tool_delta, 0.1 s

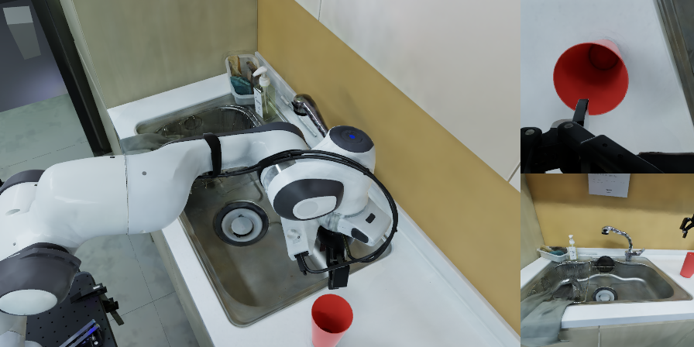R 147 811 454, 1 100 -9, -9 9 99, 88. Camera 1059, 1 75 66, 100 -1 0

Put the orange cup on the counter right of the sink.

R496497501501500500500
